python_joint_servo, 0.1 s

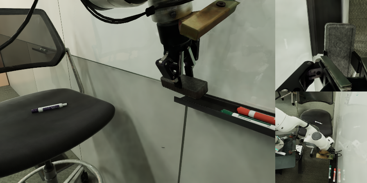R joints -26 13 7 -127 -1 161 -93, 610 -203 182, 35 -10 -93, -90 25 -36, 45. Camera 155 -373 336, 76 54 -37, 58 -82 -1
arm.servo_j([-0.453, 0.218, 0.129, -2.208, -0.023, 2.813, -1.614])
arm.gripper.move(0.045)

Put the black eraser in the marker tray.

arm.servo_j([-0.495, 0.280, 0.170, -2.142, 0.019, 2.847, -1.727])
arm.gripper.move(0.005)
